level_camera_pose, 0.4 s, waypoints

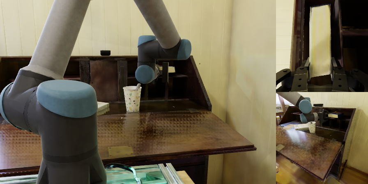R 98 98 1189, 25 1 97, -1 100 -1, 28. Camera 280, 0 18 98, 100 0 0
R525524547525501597499600499028

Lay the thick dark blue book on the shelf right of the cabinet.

R521531557525501597500600499000
